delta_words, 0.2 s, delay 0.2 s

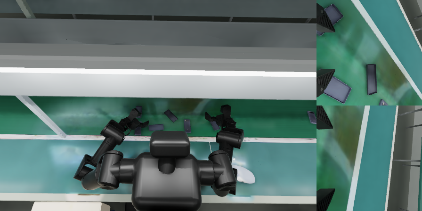R 399 1055 666, -19 55 81, 97 -3 25, 108. L -89 1125 641, 45 66 61, 69 17 -70, 73. Camera 1219, 1 83 56, 100 -1 0

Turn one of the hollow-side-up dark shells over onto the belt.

L right 55 down 18 near 19 tipnear 13 cw 24 tipleft 14 close 1
